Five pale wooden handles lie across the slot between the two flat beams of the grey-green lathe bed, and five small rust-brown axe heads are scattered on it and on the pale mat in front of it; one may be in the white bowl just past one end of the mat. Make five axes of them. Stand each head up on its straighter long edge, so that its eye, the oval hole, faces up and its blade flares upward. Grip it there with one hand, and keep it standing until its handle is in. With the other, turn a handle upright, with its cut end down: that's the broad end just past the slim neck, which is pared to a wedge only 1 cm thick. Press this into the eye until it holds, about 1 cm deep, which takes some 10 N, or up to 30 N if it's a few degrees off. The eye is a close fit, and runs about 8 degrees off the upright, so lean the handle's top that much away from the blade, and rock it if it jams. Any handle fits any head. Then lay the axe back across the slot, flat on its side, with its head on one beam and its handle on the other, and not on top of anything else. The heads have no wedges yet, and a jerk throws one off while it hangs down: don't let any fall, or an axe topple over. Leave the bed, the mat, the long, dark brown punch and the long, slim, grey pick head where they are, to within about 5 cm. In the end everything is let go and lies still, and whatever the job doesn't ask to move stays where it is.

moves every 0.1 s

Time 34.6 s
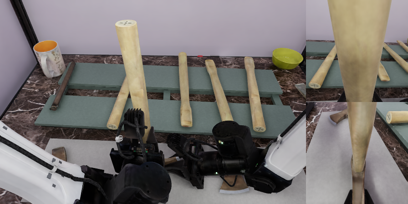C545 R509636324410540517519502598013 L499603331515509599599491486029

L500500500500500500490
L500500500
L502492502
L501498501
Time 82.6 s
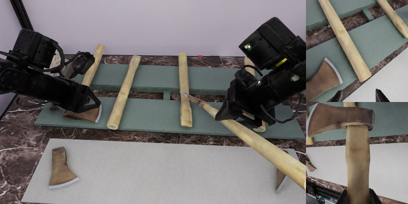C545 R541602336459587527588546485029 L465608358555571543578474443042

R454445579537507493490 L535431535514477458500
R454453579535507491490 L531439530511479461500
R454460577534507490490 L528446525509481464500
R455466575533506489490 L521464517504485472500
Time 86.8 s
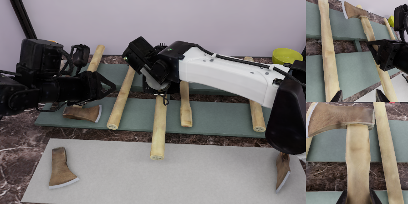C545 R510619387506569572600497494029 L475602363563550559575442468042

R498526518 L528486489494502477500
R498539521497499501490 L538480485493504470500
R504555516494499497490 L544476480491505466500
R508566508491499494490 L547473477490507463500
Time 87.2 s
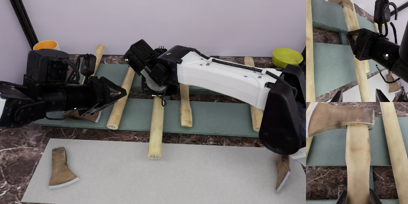C545 R509625391504570571600500494029 L484603357574542552561425475042

R511562497489497491490 L546469475489507462500
R512557489487496489490 L545466474488508461500
R512553485486496489490 L542463473487508462500
R513553483486496489490 L540459472487509462500
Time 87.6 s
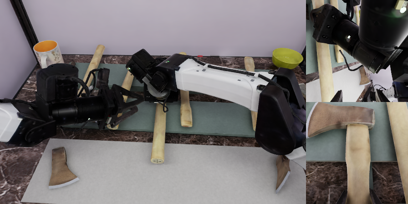C545 R511632390506573568600497494029 L497601347587526541534407487042

R513552483486496489515 L536458471487510462500
R514552483486496489515 L534459470486510463500
R514552484486496489514 L530462470486510466500
R516554482485496488500 L526464471487510469500
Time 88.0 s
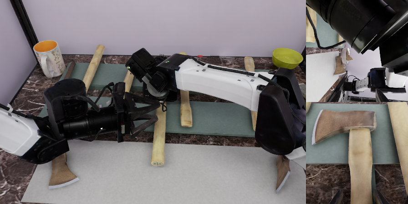C545 R509632391504572569600500494042 L507597337595509530508400504042

R516536480488497487500 L520468477490509474500
R516519479491498488500 L514475482493507480500
R513498478494499490500 L507480490497504487500
R511477478497500492500 L503484494500502492500
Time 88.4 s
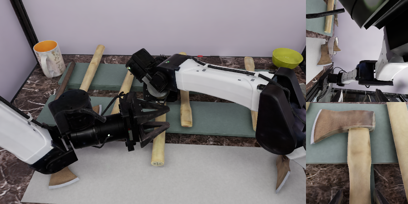C545 R510630391505572569600499494042 L512595332597498524495401514042

R516462474496501497505 L500485498502501494500
R523455471494503501505 L500487499503501495500
R545469462485505501500 L500488499503501495500
R562490455476506500500 L500488499503501496500
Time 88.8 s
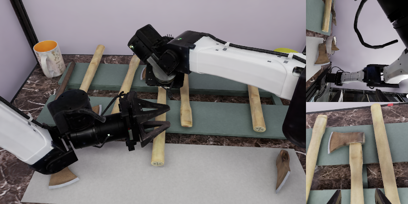C545 R513610385501570572599508491046 L512594332597497524493401515042

R575517447468505497500 L500489499503501496500
R582534444463506496500 L500490499503501496500
R584542441462506496500 L500490499503501496500
R582542437463506497500 L500492499502500497500
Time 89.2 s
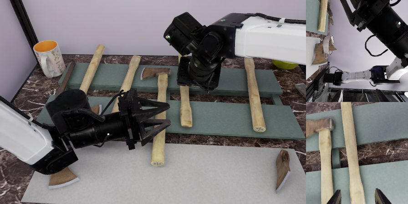C545 R535608373502583556598510481046 L512592332597494524491401513042

R579537432464505498500 L500496499
R578531430465505499500
R577528429466505500500
R577528427466506501500
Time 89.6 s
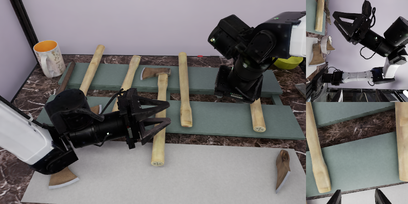C545 R557610359501592540595512472046 L512591331597492524489401512042

R576532425466506501500
R573535422466506502500
R566539422467505501500
R559541422468504502500
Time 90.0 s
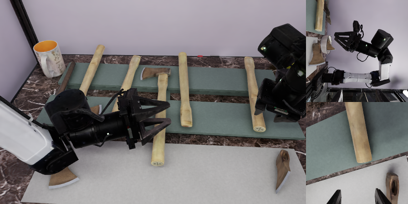C545 R578613344498596527590514460046 L512591331597492523489401512042

R546539429471503501500
R537536436473502500500
R522529449476500499500
R513524458478498498500
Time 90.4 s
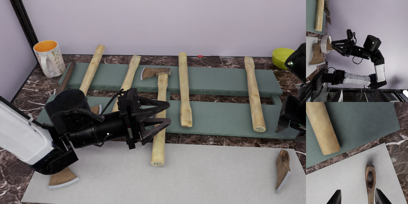C545 R587618335496598520588513454046 L512591331597492523489401512042

R507521463479497498500
R507520464480497498500
R507520464480497498500
R507520464480497497500
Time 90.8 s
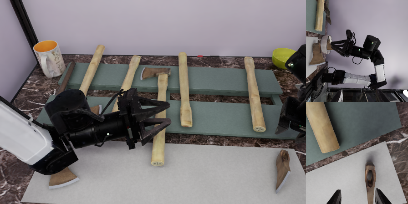C545 R587619334495598518588513454046 L512591331597492523489401512042

R507518467481498497500
R507514473484498497500
R507508480489499497500
R506503486493500498500
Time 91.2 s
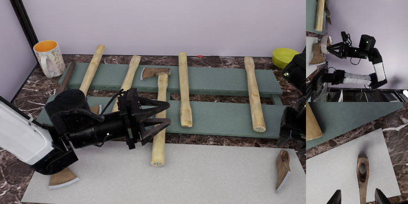C545 R587623328495600505589507455046 L512591331597492523489401512042

R504500491496500498500
R503500496
hold
hold
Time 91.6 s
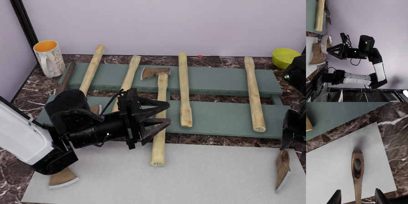C545 R588623326496600502589504455046 L512591331597492523489401512042

R500499502
R500499502
R500499502
R500499502
R500499502
R500499502
R500499502
R500499502
R499511509503499500500
R498522515505498500500
R498533515505498500500
R499539512504498500500
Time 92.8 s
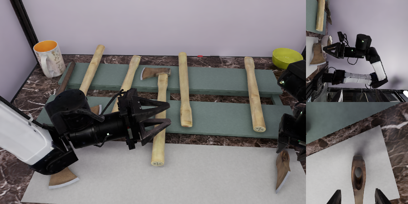C545 R588629327497600502589503455046 L512591331597493523490401513042

R501537506502499500500
R502534501500499500500
R502523502
R500513503
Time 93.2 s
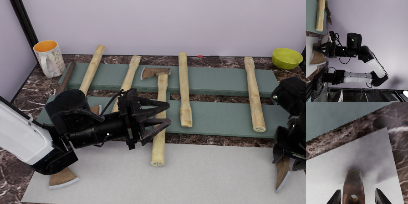C545 R589638326498600499590501456046 L512591331597493523490401513042

R499504505503499501500
R499502504
R500502502
R500502501
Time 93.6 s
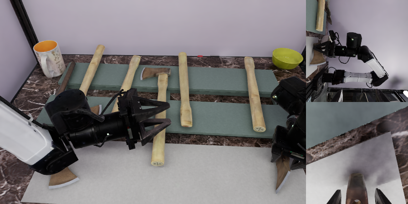C545 R589639327498600501590503456046 L512591331597493523490401513042

hold
hold
hold
hold
hold
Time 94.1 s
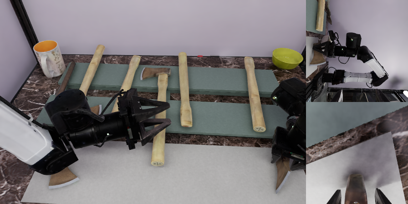C545 R589639327498600501590503457046 L512591331597493523490401513042

R500499500500500500460
R500499500500500500460
R500499500500500500469
R500499500500500500478
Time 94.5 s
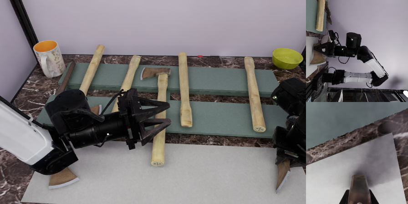C545 R589639327497600502590503457023 L512591331597493523490401513042

R500499500500500500478
R500499500500500500478
R502486495498500499490
R504473489495500498490
R502457495498502499490
R495443504502503502490
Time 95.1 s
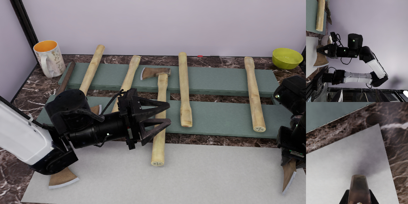C545 R590634325500600499590500457023 L512591331597493523490401513042

R479444523514507508490
R467453533522511513490
R455461536528515517490
R445462541532516521490
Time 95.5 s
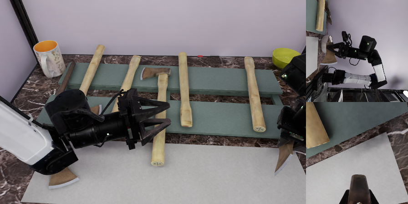C545 R584623332493598517586514451023 L512591331597493523490401513042

R440458545536518525490
R441456546537519528490
R443452544536520530490
R442446544537520532490
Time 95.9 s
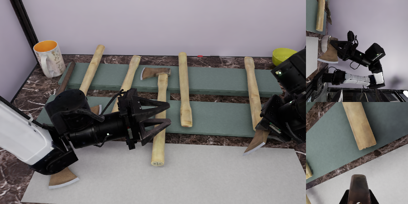C545 R570616340483588545575541449023 L512591331597493523490401513042

R441439543538520534490
R441433541539520536490
R444428538538520538490
R448424536538521540490
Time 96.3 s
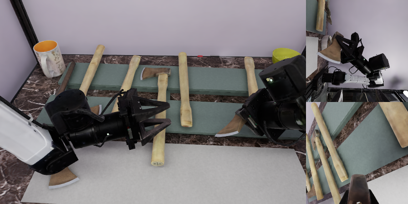C545 R557609346476568569559567455023 L512591331597493523490401513042

R453422534537522542490
R457424531536522542490
R460433523533522540490
R463438516531521539490
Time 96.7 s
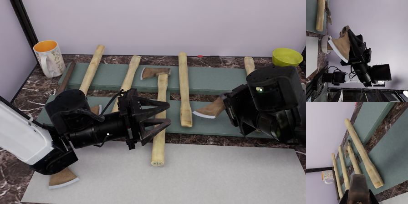C545 R546600352476543587538587468023 L512591331597493523490401513042

R463446505527518536490
R463452497524516534490
R467463491519511528490
R469473488514507522490
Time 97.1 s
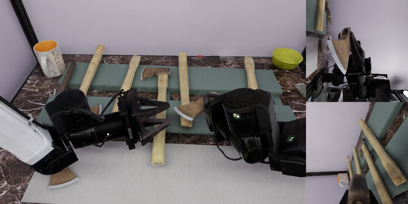C545 R536600349479526594526594479023 L512591331597493523490401513042

R480471494511505519490
R488467499509505519490
R492463504508505519490
R493463504508504519490
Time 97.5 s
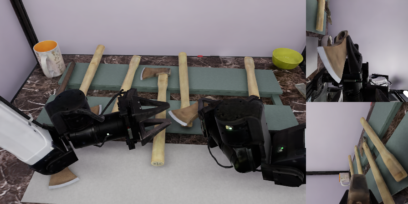C545 R533601348480524595525595482023 L512591331597493523490401513042

R492465503507503518490
R491466503507503518490
R492468503507502517490
R491471502506501515490
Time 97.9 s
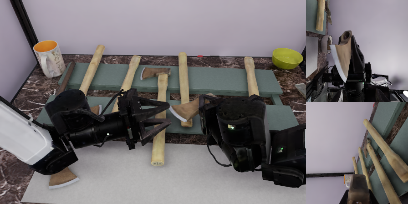C545 R533598348481520596519597484023 L512591331597493523490401513042

R492475502505500512490
R493480502503500509490
R495486501502499506490
R497492500501499503490
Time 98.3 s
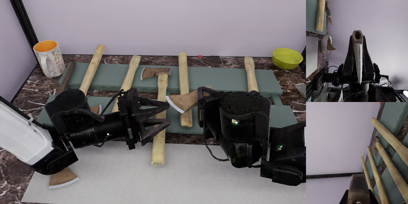C545 R532592349481514597510599488023 L512591331597493523490401513042

R499498500
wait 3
L508501507499501501500
L516502514
L525501520
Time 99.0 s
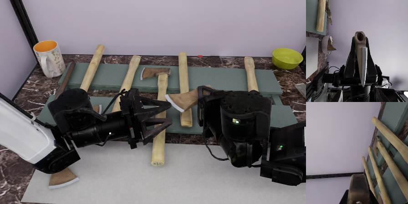C545 R531592349481514597510599488023 L514592333597494524490401513042

L531499524
L530497523
L529495522
L520496515
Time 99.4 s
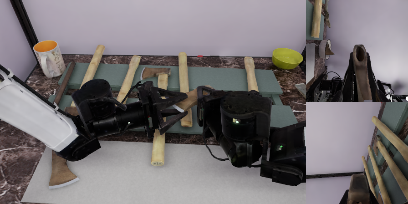C545 R531592349480514597509599488023 L523591339597493524490401513042

L512498509
L505500504
L504500503
R501502500 L503499503
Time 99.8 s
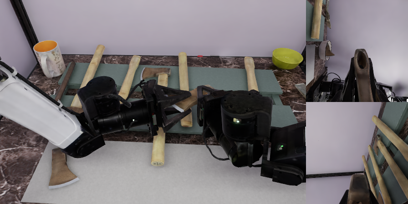C545 R531592349479514597509599488023 L524591340597494524491401513042

R501502500 L503498503
L503498502
L502499502
hold
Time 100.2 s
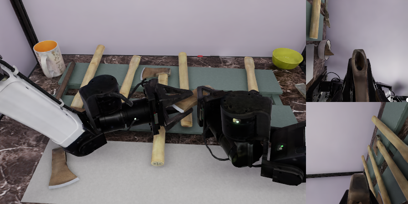C545 R531592349480514597510599488023 L526591340597494522491401513042

hold
L499500502
L499499502
L499499502
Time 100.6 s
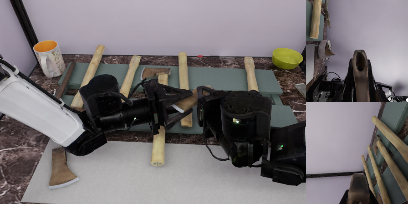C545 R531592349480514597510599488023 L525591340597494522491401514042

hold
hold
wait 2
L500499500501499499460
L500499500501499499460
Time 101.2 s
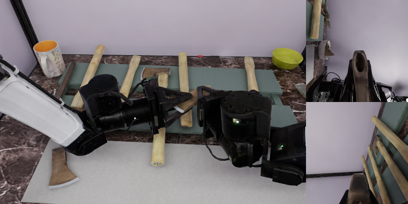C545 R531592349480514597510599488023 L525591341597494523491401514019

L500499500501499499475
L500501499500500500488
L500501499500500500488
L500501499500500500488
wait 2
R500500500500500501525 L500489499503500496490
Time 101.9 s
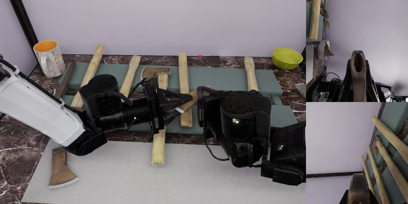C545 R531592349480514597511599488023 L525591341597493523490401513013

R500500500500500501525 L499477499506500493490
R505502489499501498523 L498465498509500489490
R510509477498501493500 L496449497512499485490
R526511474496499483500 L496450497512499485490
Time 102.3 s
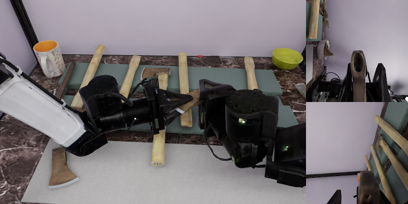C545 R532588346479512597507599489046 L525591340597492522489401513013

R541516475494497473500 L496454497511499487490
R551520495491494464500 L494461496517500491490
R553525509488492457500 L490468494523500495490
R539536524484488452500 L483474493532501500490
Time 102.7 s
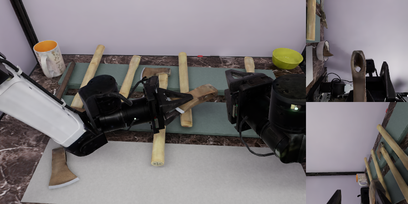C545 R546579345479515597518598489047 L525590340597492521490401506013

R522548528480484448500 L475480492537501503490
R499548532477479451500 L468484492542502506490
R488544534475477455500 L464480491546502506490
R483549535473476457500 L463474490549504504490
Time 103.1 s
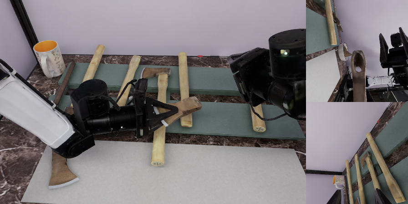C545 R549580359477534591549585481047 L516601341598504519507402482013

R483555534471476459500 L464471490550505504490
R484563530470477460500 L465475489550507504490
R486568526469478461500 L466482489550507506490
R488573517468479461500 L467486487549508507490
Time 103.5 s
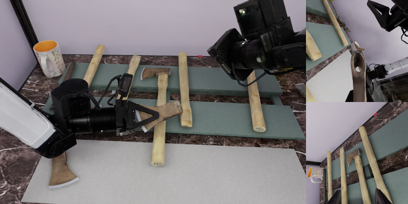C545 R542585375476555580572565477047 L505605340598510516517415450013

R490575509468480462500 L467490487549508507490
R491577501467480463500 L467490487548509508490
R493578496467480463500 L466490489549509507490
R495578491466481464500 L466491491548509508490
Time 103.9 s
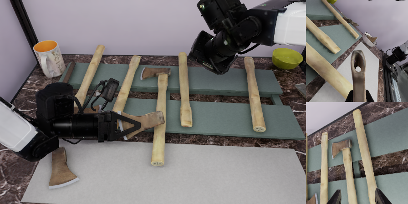C545 R534596383480574564589541480047 L494611339597518516524439425013

R498578486466482465500 L466493491548509508490
R502575477468483467500 L472499491546510510490
R505571470470484469500 L477503491545511511490
R508562466474486473500 L487509491542513513490
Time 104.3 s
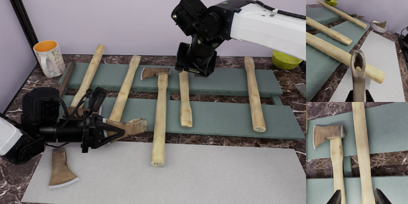C545 R529609386489587548597520486047 L484618339595527519527471408013

R506552467478488477500 L493514490539514514490
R507542470482491482500 L500512491534515512490
R508535475485494487500 L504513493529513510490
R512532477487496488500 L506513495522510506490
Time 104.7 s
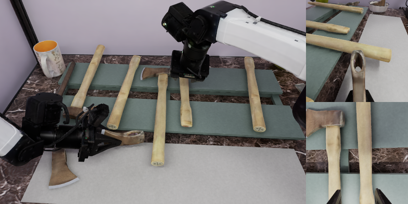C545 R526612384492590543599512492047 L482626337592536517519498402013

R513531479487497489500 L508510498518508502490
R513531480488498489500 L506515497511506500490
R513531480488498489500 L503518496506503499490
R512530480488498490500 L501513495503502499490
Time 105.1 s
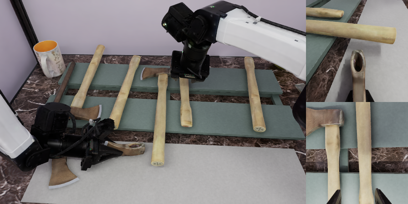C545 R527613384493590542599512492047 L482635336591540515515503401013

R512530480488498490500 L498511492500501501490
R511529481489498490500 L495511490496500504490
R510524483490498492500 L495513489495500504490
R508514487493498494500 L495513490495500504490
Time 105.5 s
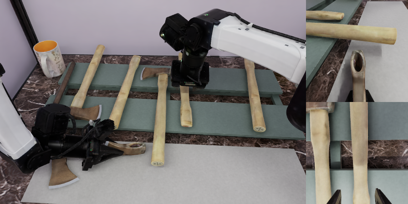C545 R528620381498594535600505492047 L482635336591538515515504401013

R506504491496499497500 L495512490495500504490
R505500495 L495512490495500505490
R503499498 L495512490495500505490
R502498499 L495512490495500505490
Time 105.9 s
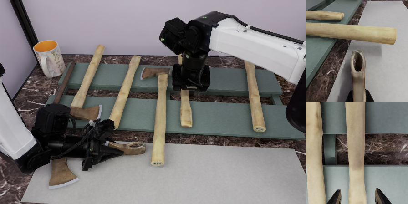C545 R529621379500595532600502493047 L482635336591538515515505401013

R501495500 L495512489495500504490
R500495501 L495512489495500504490
R500494501 L495512489495500504490
R499492502 L496510492495500503490
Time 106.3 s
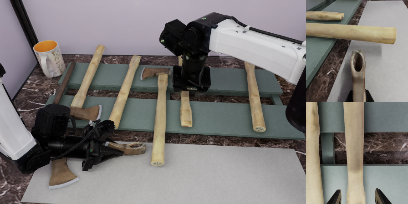C545 R530622378501595531600501493047 L482635336591538516515506401013

R499492502 L497509493495500503490
R499492502 L497509493495501503490
R499493502 L497509493495501503490
R498495502 L497509493495501503490
R498498502 L497509494495500502490
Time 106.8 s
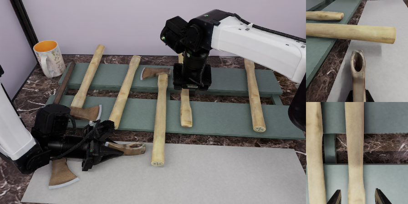C545 R530620378500595532600503493047 L482635336591539516515506401013

R499500502 L497509494495500502490
R499501502 L497508495495500502490
R499501501 L497508495495500502490
L497508495495500502490
L497509495495500502490
L497509495495500502490
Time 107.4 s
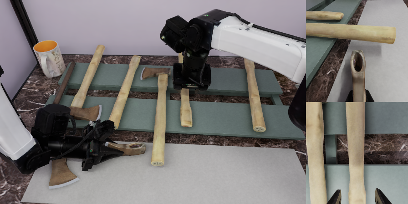C545 R529620379499595532600503493047 L482635336591539516515506401013

L497508495495500502490
L497508495495500502490
R497509505501500501500 L497508494495500502490
R494517509502499502500 L497507494494500503490
R494526509 L497506494494500502490
R497533507 L497504494495500502490
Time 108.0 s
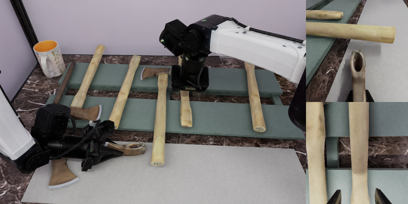C545 R528624380498594534600504493047 L482635336591540516515505401013

R501535504499499499500 L497504495496500502490
R504535502498499498500 L498503496496500501490
R503525502 L498503497497500501490
R502517502 L498503497
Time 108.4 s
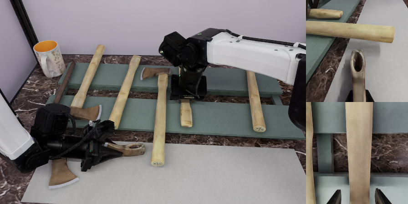C545 R528631380499594533600504494047 L482635335590540515515504401013

R502512502 L498503497
R503512500 L498504497
R503512500 L499503497
R504512499498499498500 L499503497
